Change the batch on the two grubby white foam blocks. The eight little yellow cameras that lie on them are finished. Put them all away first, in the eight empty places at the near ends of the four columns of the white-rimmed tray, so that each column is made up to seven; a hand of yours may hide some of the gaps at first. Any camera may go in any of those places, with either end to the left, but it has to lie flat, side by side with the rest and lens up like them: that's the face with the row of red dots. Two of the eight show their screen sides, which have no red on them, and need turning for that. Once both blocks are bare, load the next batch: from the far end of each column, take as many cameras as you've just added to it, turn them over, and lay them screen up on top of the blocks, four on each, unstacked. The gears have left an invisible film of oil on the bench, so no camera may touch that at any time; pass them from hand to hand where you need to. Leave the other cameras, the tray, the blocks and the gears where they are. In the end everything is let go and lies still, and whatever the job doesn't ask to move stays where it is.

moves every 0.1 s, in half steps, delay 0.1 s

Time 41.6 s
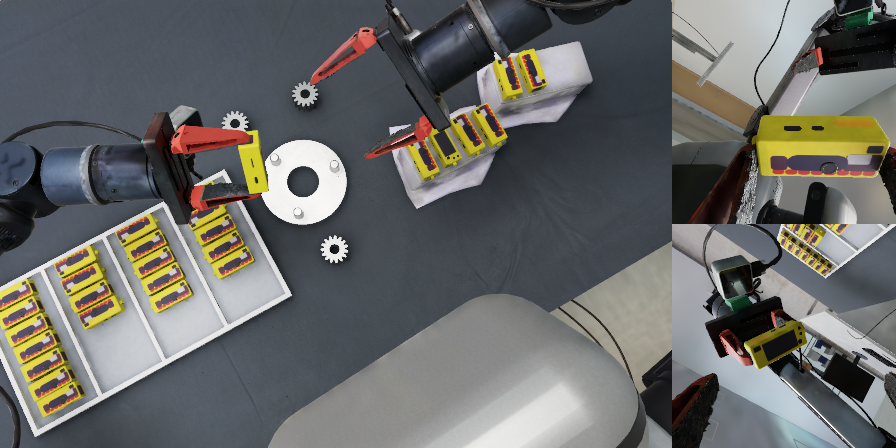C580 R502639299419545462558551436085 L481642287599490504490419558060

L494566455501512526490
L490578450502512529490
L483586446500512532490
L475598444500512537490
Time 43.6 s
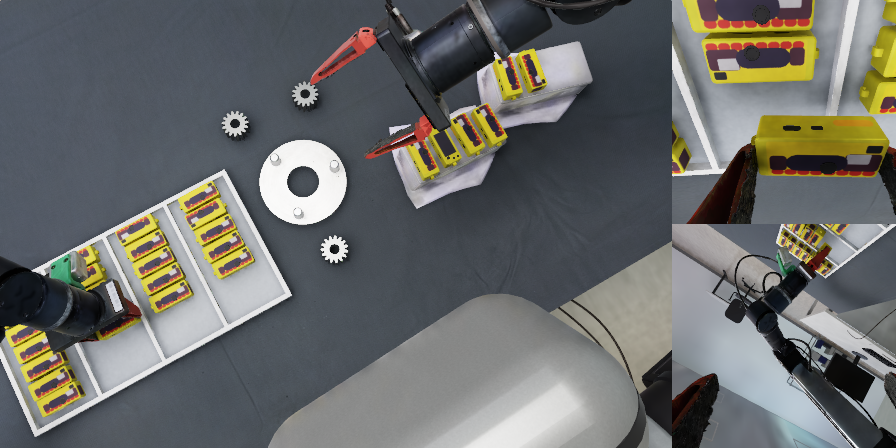C580 R502639299419545462558551436085 L422717249517598486587492549060

L471514486501500514490
L488510489500500507490
L501508491
L506506494
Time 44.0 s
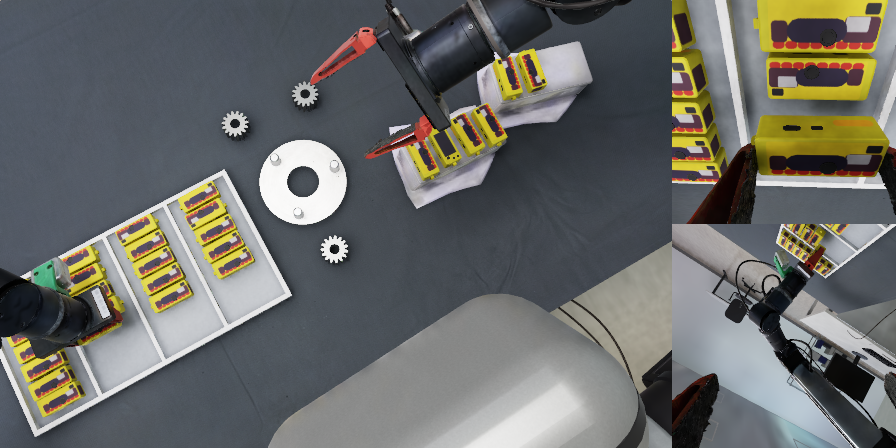C580 R502639299419545462558551436085 L416718247508599487587499550060

L507506495
L507506495
L507506495
L505504496
L503502499
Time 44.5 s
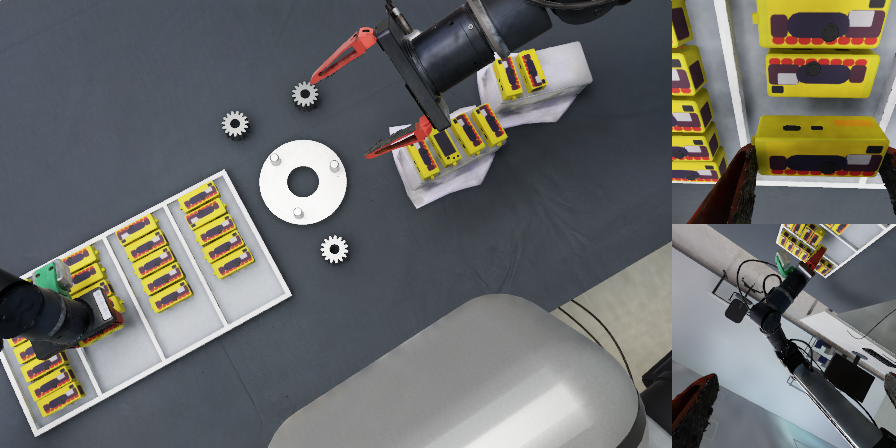C580 R502639299419545462558551436085 L416719247508599487587499550060

hold
hold
R509516521500504496500
R532564576498518483500
R578630645495536465500
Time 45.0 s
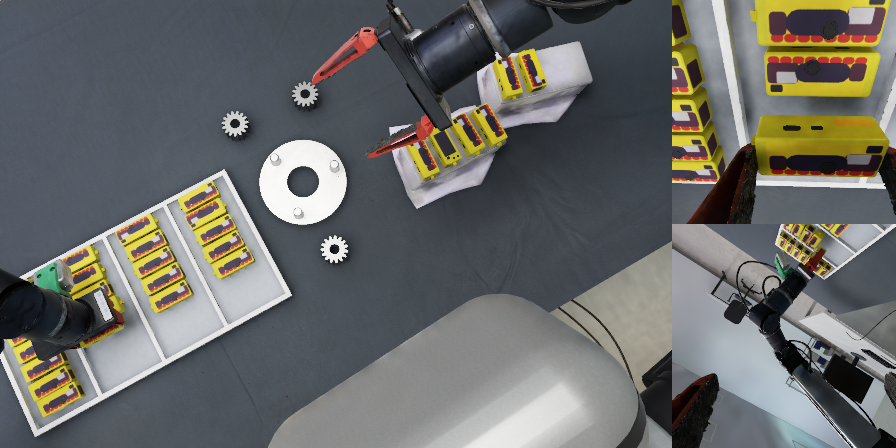C580 R503641301420547463558550436085 L416719246508599487587499550060

R640694689489552447500
R608636625489536463500
R652652613487538455500
R716686613482544439500
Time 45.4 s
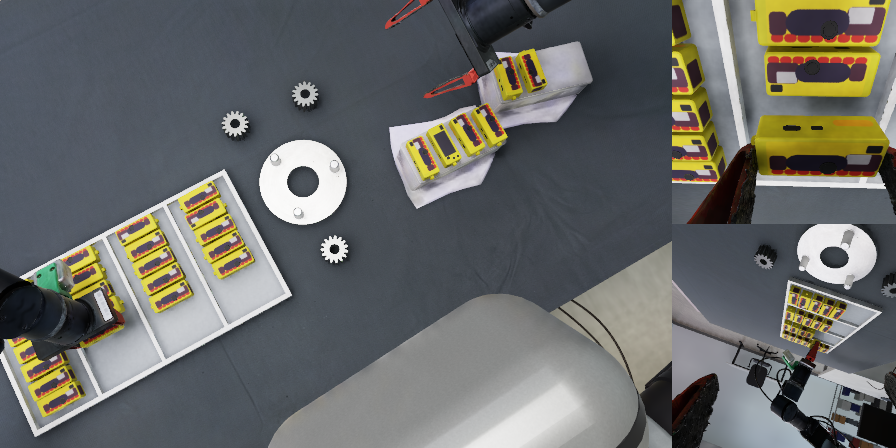C580 R524669329428567480551532420085 L416719246508599487587499550060

R678646584486536453500
R690622555486534457500
R693610533485530454500
R680598523485528459500
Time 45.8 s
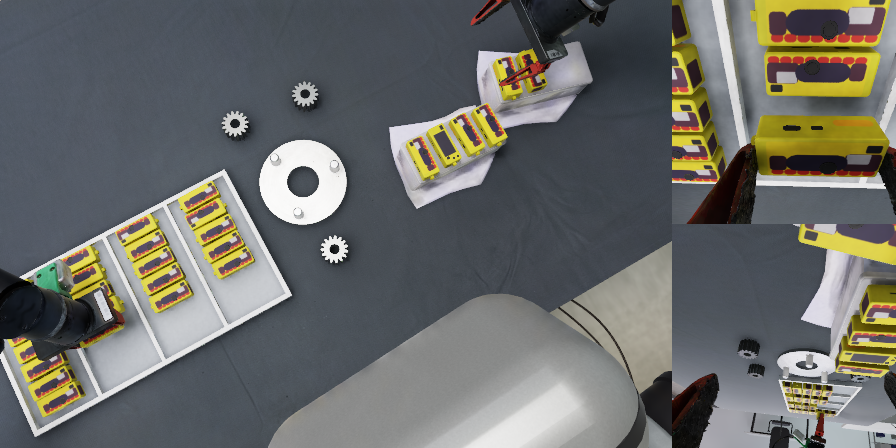C580 R558695344450586487539509408085 L416719246508599487587499550060

R592542509492516482500
R522512501499504495500
R501504498
R499504497
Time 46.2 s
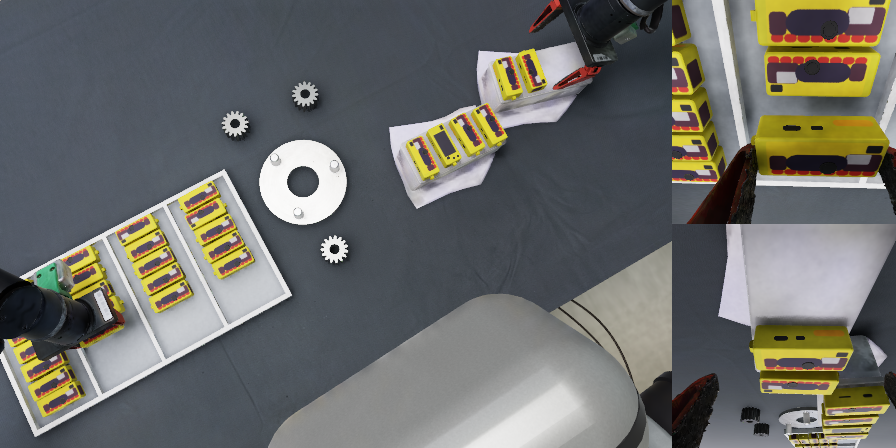C580 R576704346460591488531501405085 L416719246508599487587499550060

R499504497
hold
hold
hold
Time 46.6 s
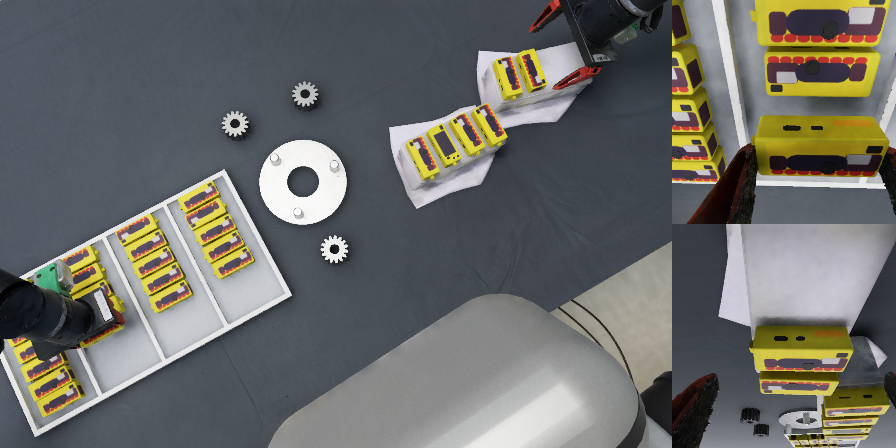C580 R576704346460591488531501405085 L416719246508599487587499550060

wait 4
R497506501 L505508499
R496512500500502500500 L510518499
R496516500 L507522500
R499518502 L506520501
R501520503 L503520506
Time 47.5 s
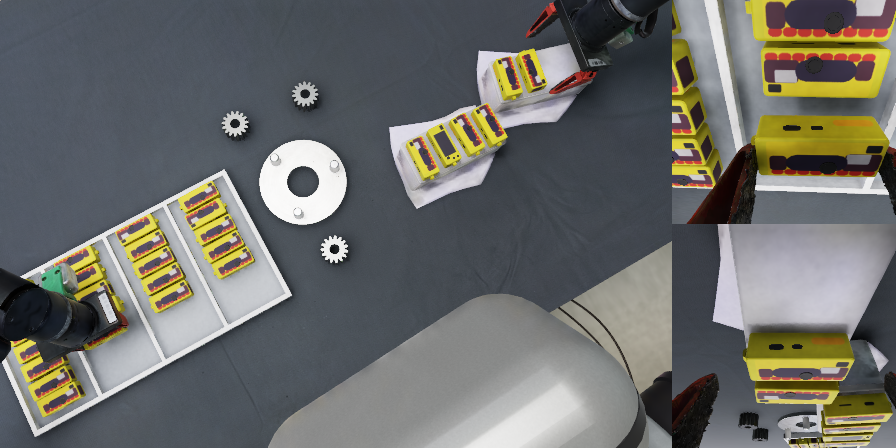C580 R576706346461591487530500405085 L417721245508599486587500550060

R500522504 L498524508
R501520505 L499524509
R501520505 L500522507
R501512505500502500487 L503514506
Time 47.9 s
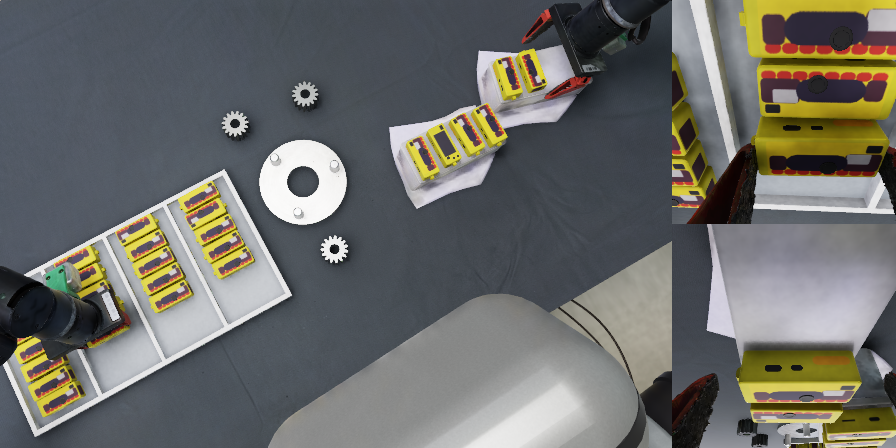C580 R575710345461591487530499405085 L417725246508599486587500550060

R501504505500502500487 L502506504
R501500505502500501492 L502502504
R502500504 L501500503
R502500504 L500502504
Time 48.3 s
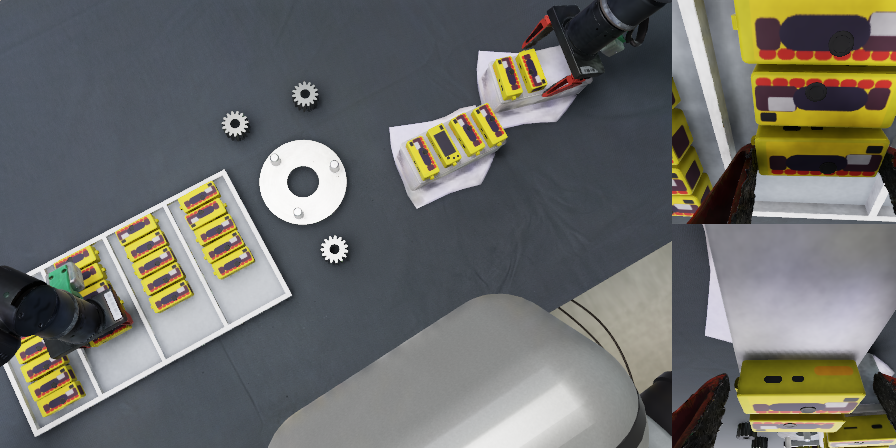C580 R575711345461591487530499405073 L417726246508599486587500550060

hold
R501502503 L501504503
R501506503 L502506501
R500504500500500500473 L500504500500502500514
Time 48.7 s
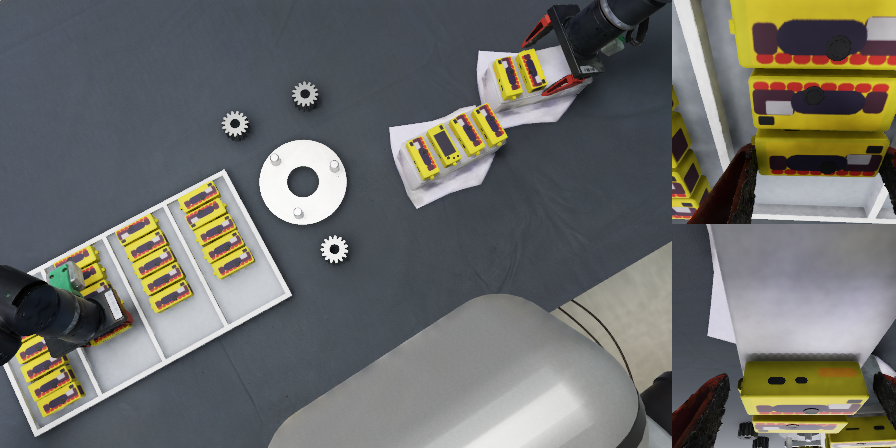C580 R576712346461591488530500405073 L417727247508599486587500550060

R498502499500500500473 L500502500500500500514
R498500499500500500484 L499500502499500502510
R498500499500500500487
R498500499500500500487
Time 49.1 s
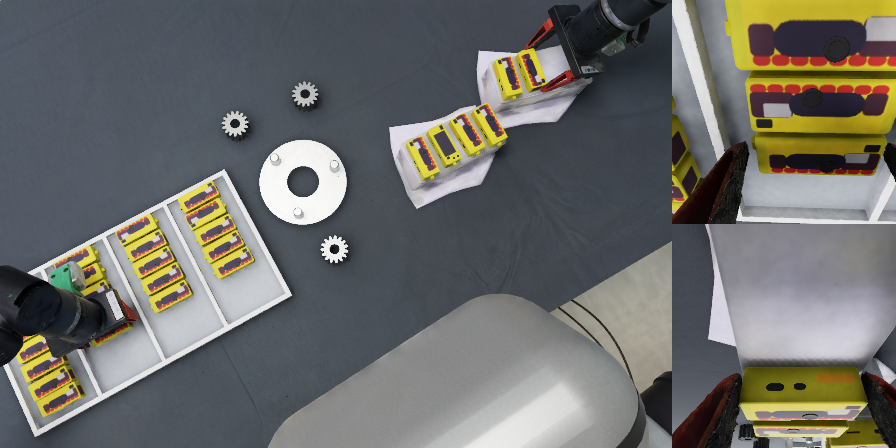C580 R576712346461591488530500404060 L417727247508599486587500549072

R498500499500500500487
hold
R498488499 L500492500
R500476500 L500484500
R500462500 L500472500
R501450503 L500464500
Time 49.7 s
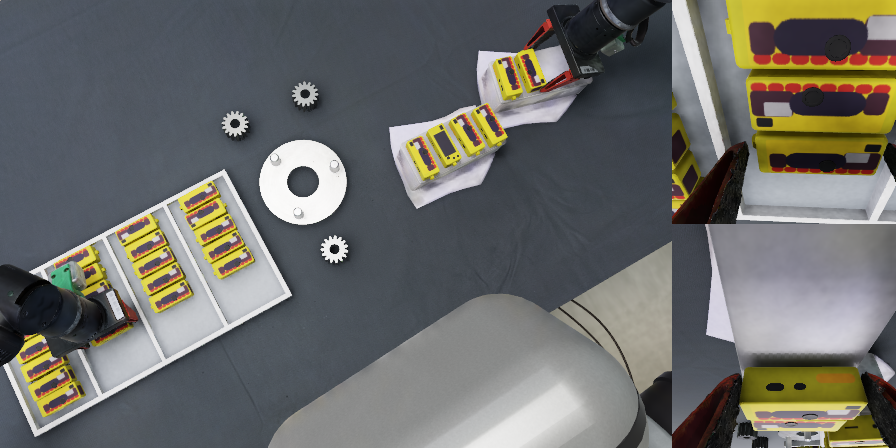C580 R575710345461591487530499405060 L417727247508599486587501549072

R493452500 L505460515501488498500
R481456496499500502490 L509460524501478498500
R464456491499496502490 L521456544499470497515
R453450489 L534450561500466496515
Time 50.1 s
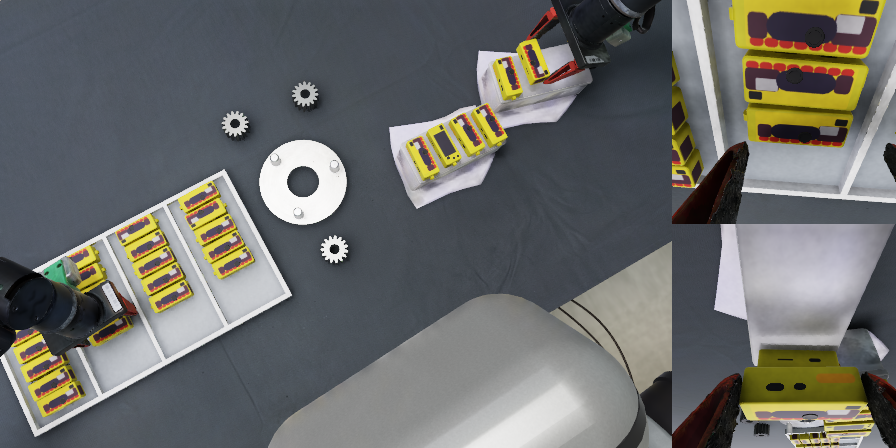C580 R573702345461591487530499404060 L420721249511598486581500559075

R445446487499496502490 L540444574500466496509
R441446487499494502490 L542442575500466496500
R443448488499494502490 L542444575502464497500
R441448487501494503490 L543444573502466497500
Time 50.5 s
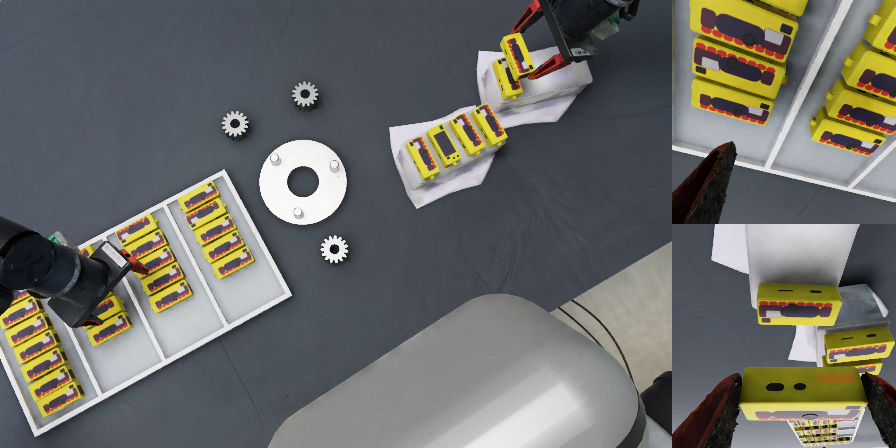C580 R565695343461591485530498405060 L426713259517598487565499576086

R444448486 L541444572502466497500
R444446486499494502490 L543444573500466496500
R445446487499494502490 L543444573501466494500
R444446486 L543444573503464495500
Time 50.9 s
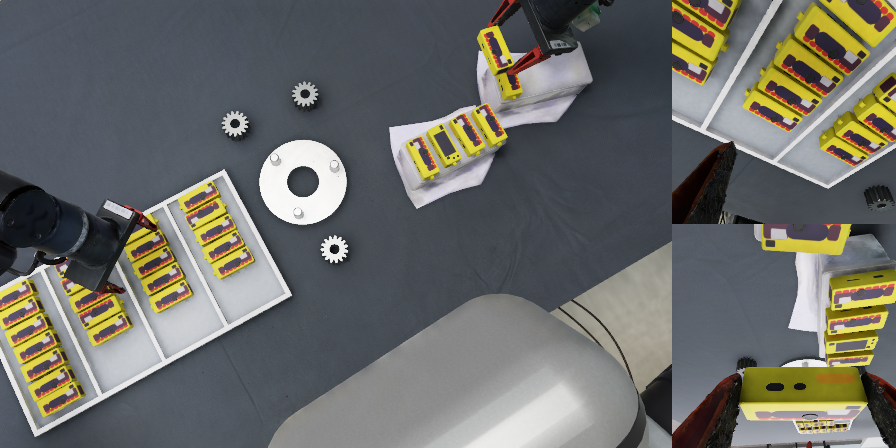C580 R554684341461591484533498405060 L434703273523597492539499592086

R443448483499494502490 L544444572502464497500
R443448483499494502490 L544444572500466496500
R443446483 L546442573500466496500
R443446483500494500490 L546442573502466497500
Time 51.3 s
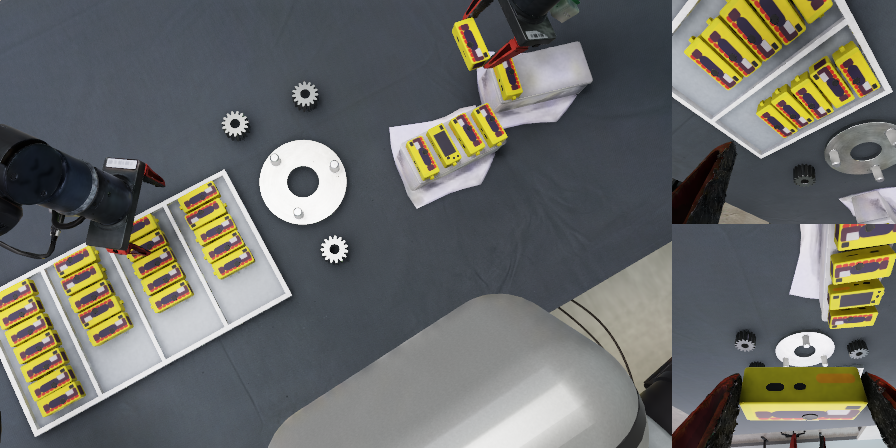C580 R544675338460590483534497406060 L442694286527596498512499599086

R443446483499492502490 L547442571502466497500
R443446483499494502490 L545444570500466496500
R445448487 L545444570500466496500
R447446488500496500490 L547444571502464497500
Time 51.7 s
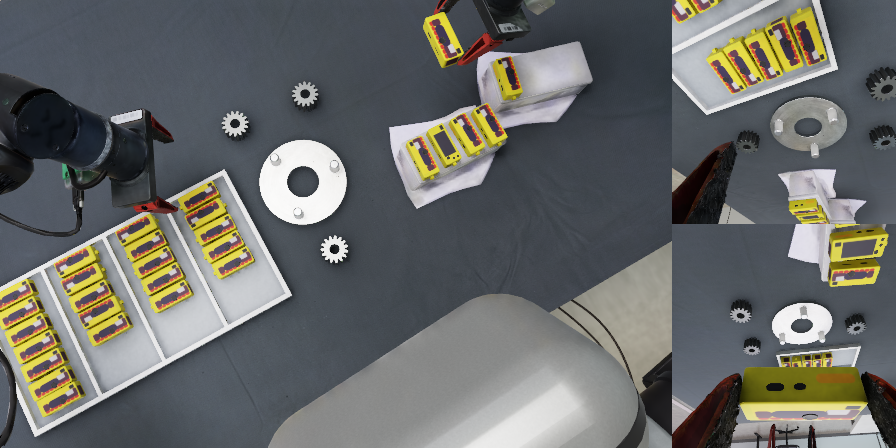C580 R533666335460590481537497407060 L450685299530595505485500599086

R445446487 L548442569502464497500
R445446487499496502490 L548442569500466496500
R458458489 L538452554500470496500
R472470493 L531464539502474497500
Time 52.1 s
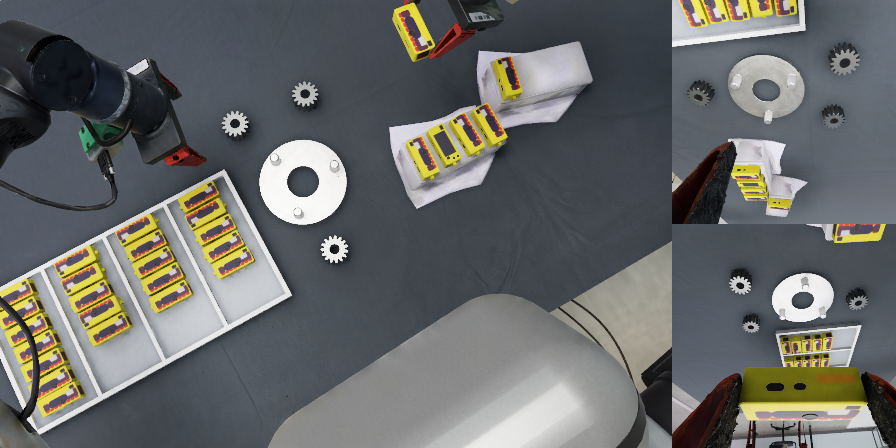C580 R523657333460589480539496408060 L457676311530595512459502591086

R488482497 L517480519501488498500
R496490500 L505490507
R500494500 L501494503
R503494499 L500494500
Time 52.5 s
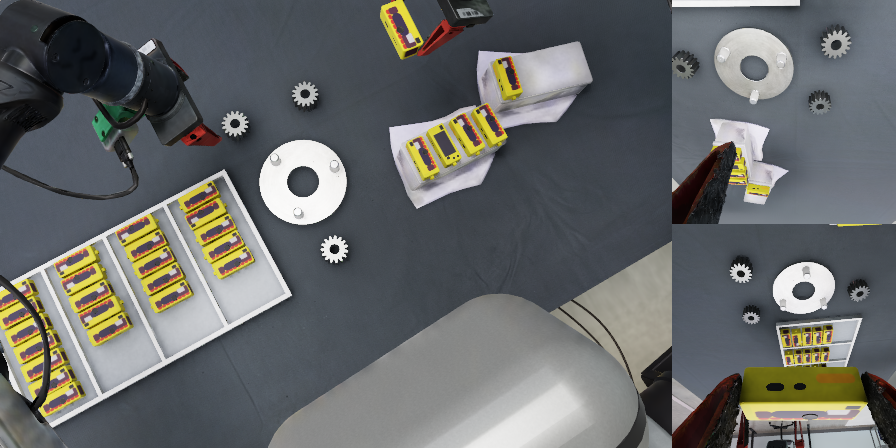C580 R520655332460589479539497408060 L460673315530594514451502587086

R503496499 L500494500
R503496499 L499494502
R500496500 L499494502
hold
hold
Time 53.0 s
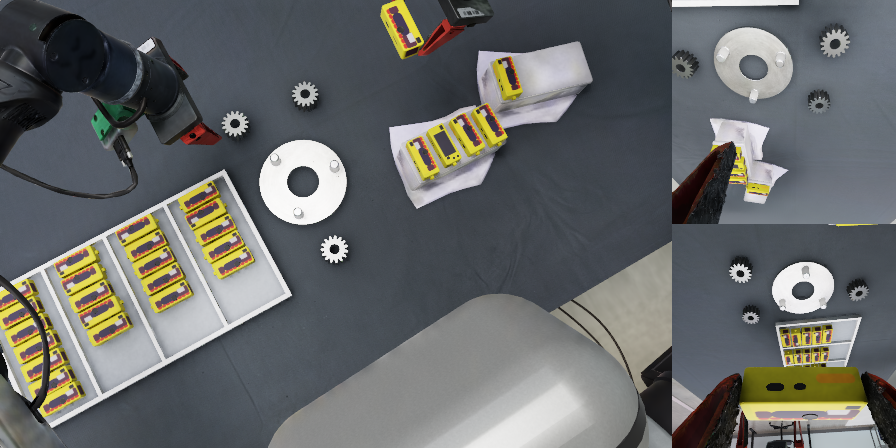C580 R520655332460589479539496408060 L460673315530594515451502587086

hold
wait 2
R487504502498498499490
R456516504501496498490
R409536501503494495490
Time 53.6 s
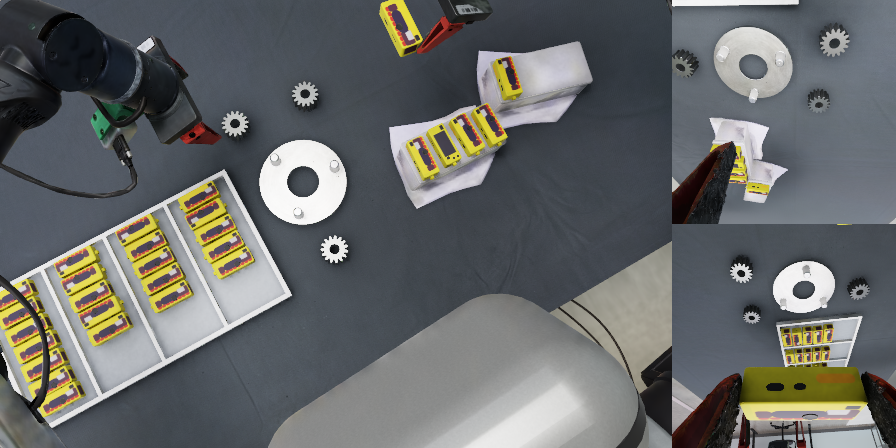C580 R520654333460589479539496408060 L460672315530594515451502587086

R365558489504492493490
R333574473503490495490
R320584451505486496490
R324586433504486498490
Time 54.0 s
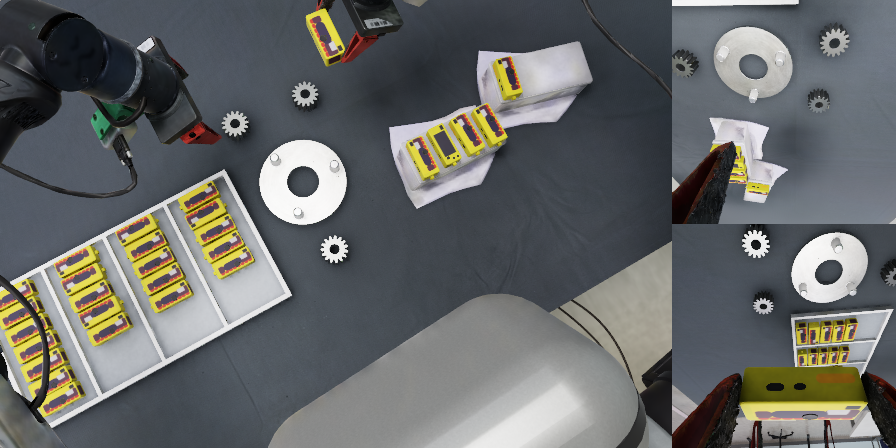C580 R495664333464591481541497409060 L460672315530594515451502587086

R343580421501486498490
R376566423501490498490
R419544444501494498490
R463520472
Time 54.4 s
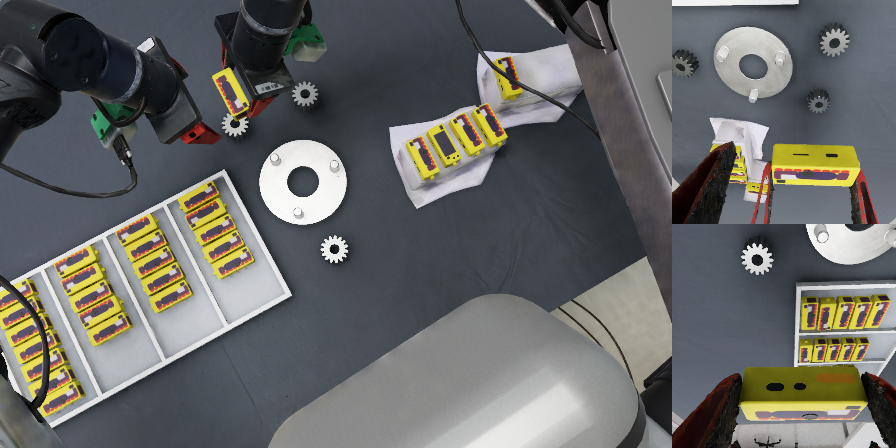C580 R468677320467592480547498412060 L460672315530594515451502587086

R491508495
R500504504
R501504503
R501504503
R501504503
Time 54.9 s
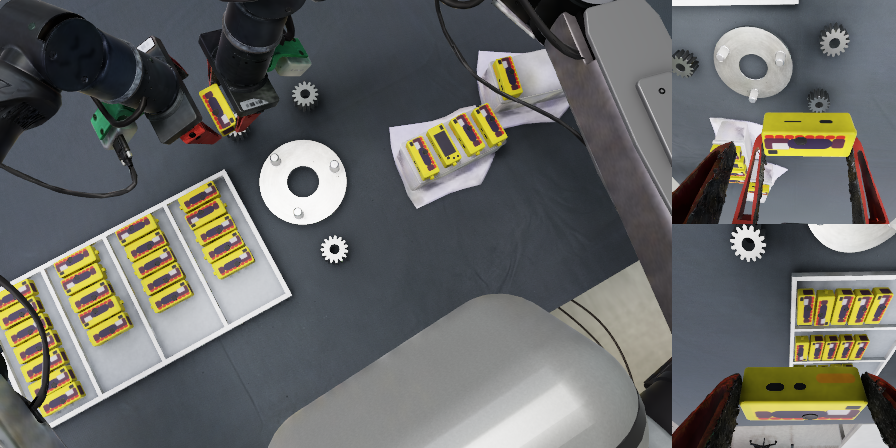C580 R465679318468592480548498412060 L460672315530594515451502587086

hold
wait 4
L504516500
L511542504502498501500
L515554502
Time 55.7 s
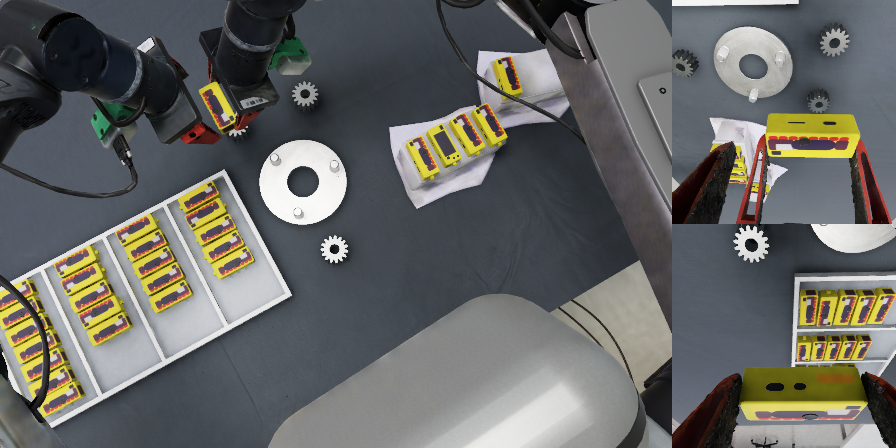C580 R465679318467592480548498412060 L460672315530594515451502587086

L516544496
L510524494
L504510498
L503506499
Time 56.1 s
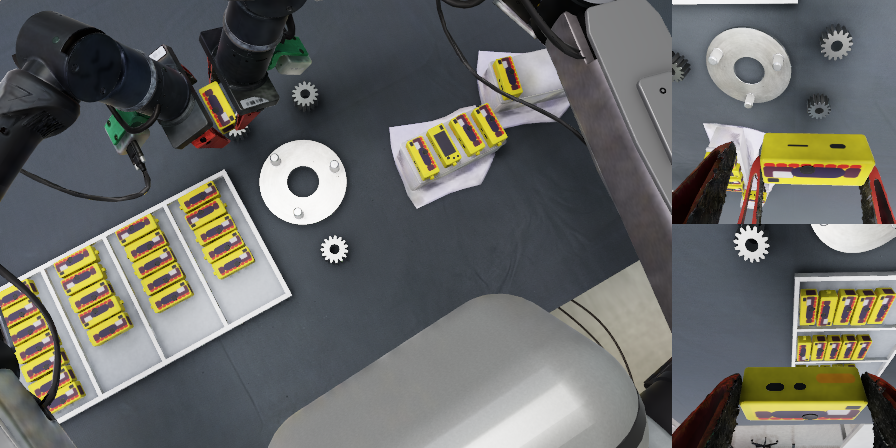C580 R465679318467592480548498412060 L461678316530594516451501587086

L503504499
L503504499
L501504498
L500504500
hold
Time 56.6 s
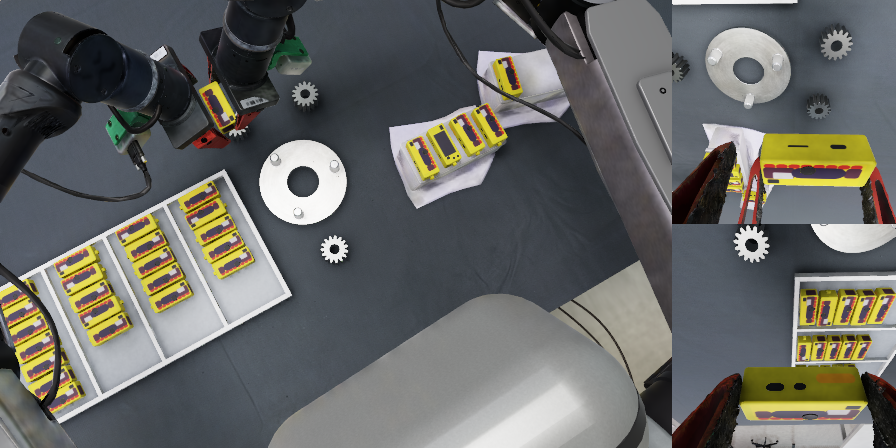C580 R465679318467592480548498412060 L462678316529594516451501587086

hold
hold
hold
L500500500499500502461
L500500500499500502461
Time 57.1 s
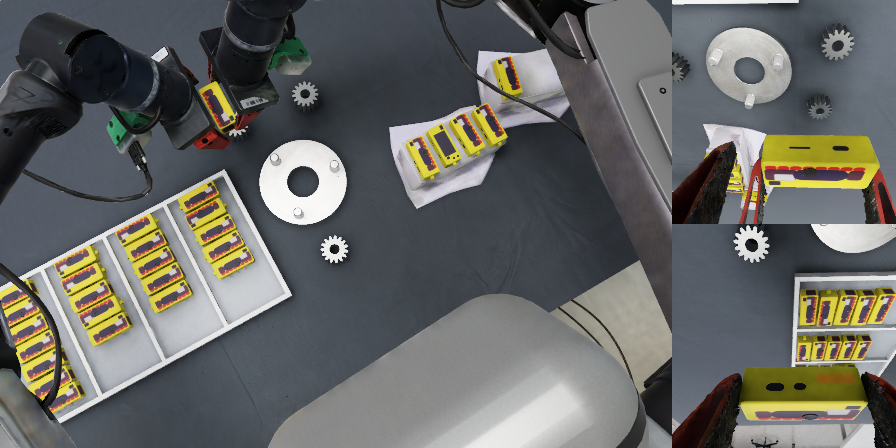C580 R465679318467592480548498412060 L462679316529594516451501587080

L500500500500500500473
L500500500500500500488
L498500499500500500488
L498500499500500500488
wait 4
R500500500500500500527
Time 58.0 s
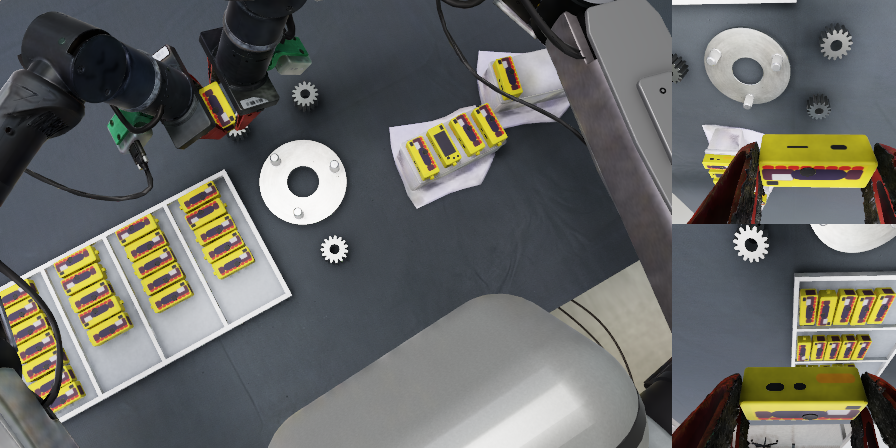C580 R465679318467592480548498412060 L462679316529594516451500587060

R500500500500500500527
R500498500500500500520
hold
R503488502 L498490499
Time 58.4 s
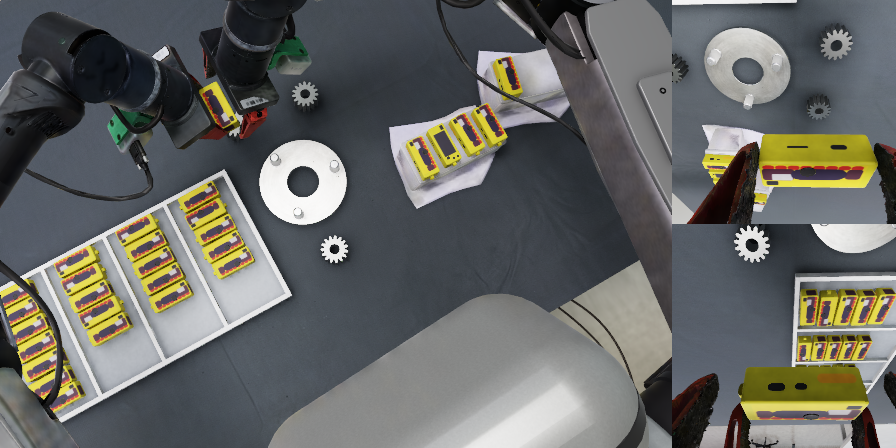C580 R465679318467592480548498412085 L462679316529594516451500587060

R507480504 L495480497
R512472507 L490468494
R514462508 L485458494
R512464507 L483456497
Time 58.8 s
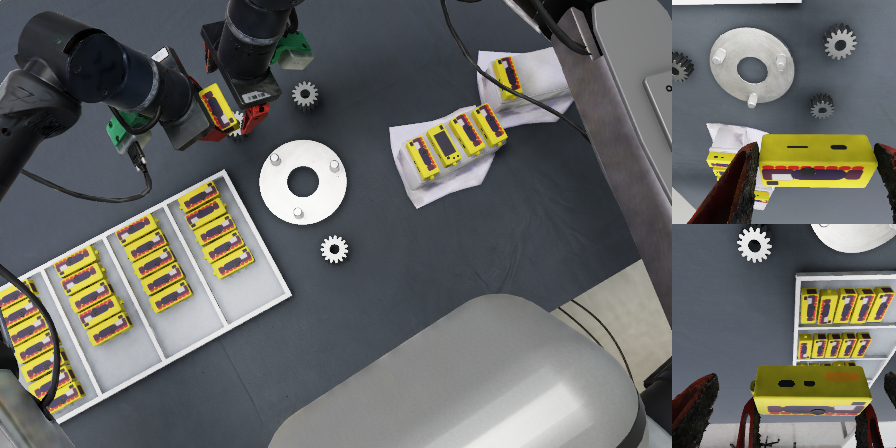C580 R466676319466592480547498412085 L462677315530594515451501587060

R511470504 L485462498
R507484500 L492478498
R505492499 L496486500
R504498498 L498492499
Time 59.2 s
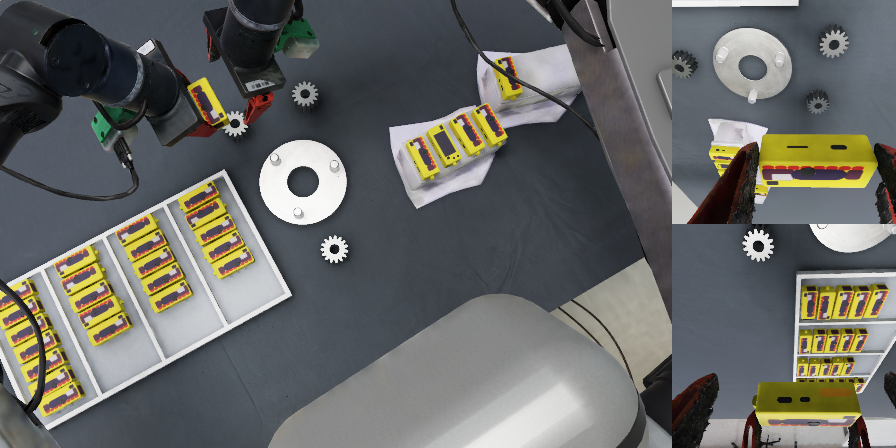C580 R468672321466592481547499412085 L460672315529594516451501587060

R502498497 L498492499
R502498497 L497492501
L497492501
L497494501
L497496501
hold
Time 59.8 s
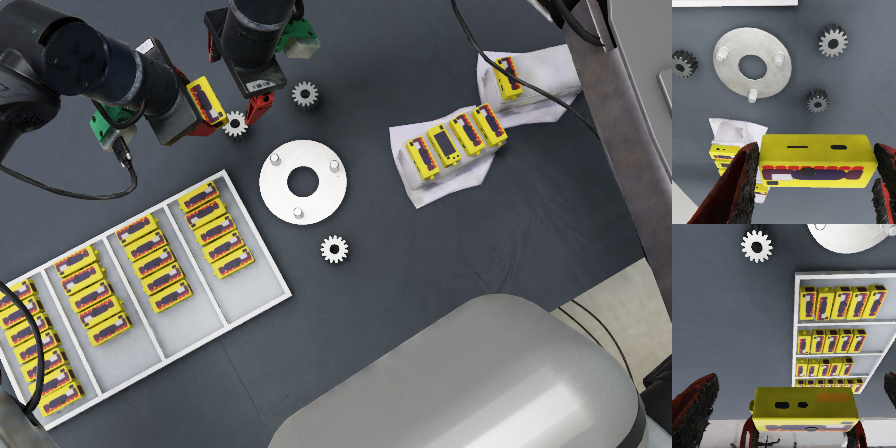C580 R468671320467592481547498412085 L460672315529594516451501587060

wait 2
L497502498
L491508492499506502490
L482518483501514503490
L476530474500518504490
L464542466499524506490
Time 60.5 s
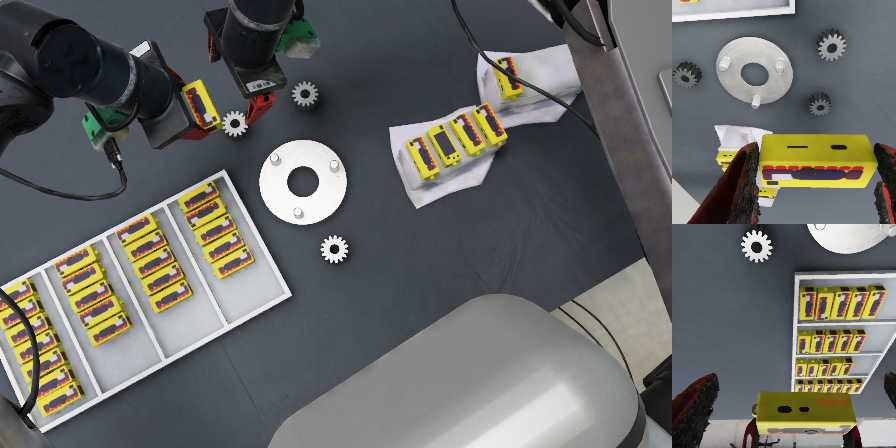C580 R468671320467592481547499412085 L458672313529595515457499590060

L459554455499530506490
L452564447499534506490
L448568438499536506490
L443572430496540507490
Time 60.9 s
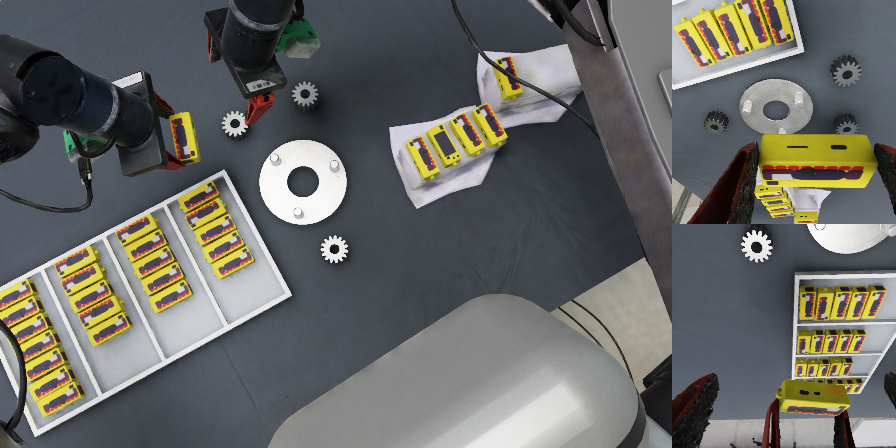C580 R468671320467592481547499412085 L450680305527596509480496598060

L441574422496544507490
L441576418497544505490
L443578411495546504490
L442578404494548503490
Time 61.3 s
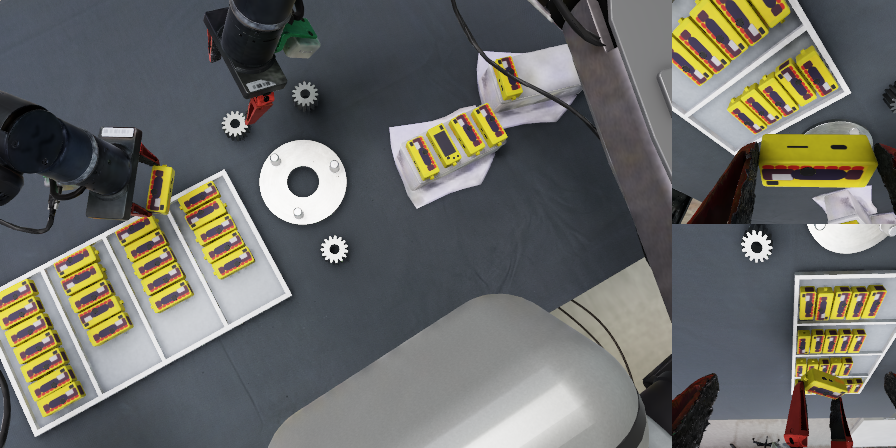C580 R468671320467592481547499412085 L440692291523597500514496599060

L446574402495548501490
L450570399494546499490
L452566399492546498490
L456564401492546498490
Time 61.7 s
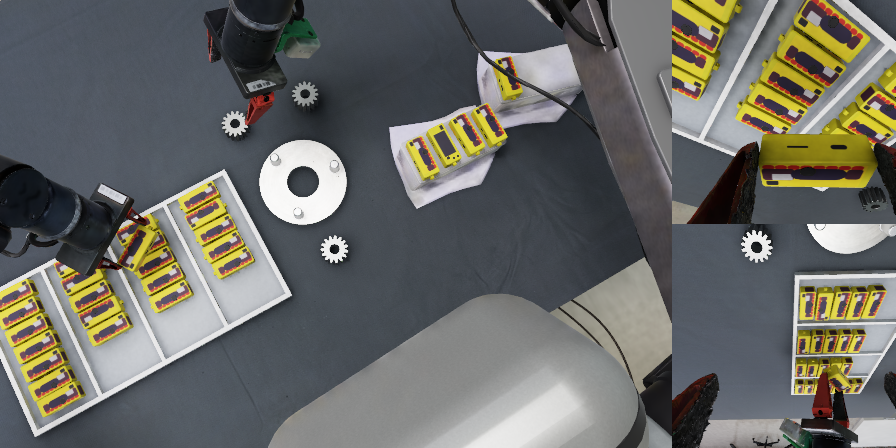C580 R468671320467592481547499412085 L430704274520597490549498587060

L461558404492544498490
L466552407492540498490
L469546413493536496490
L474540420493532496490
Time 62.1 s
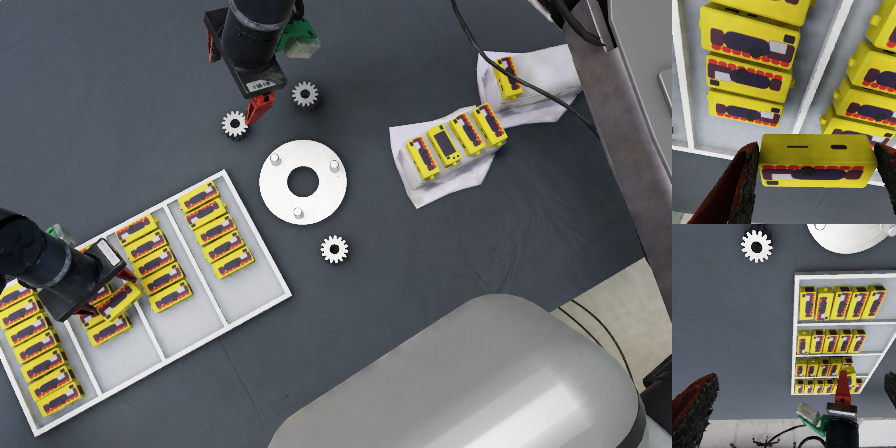C580 R468671320467592481547499412085 L423713258517597481574500567060

L480534431493526496490
L486528444495522497490
L490522457495516497490
L494514471497508498490
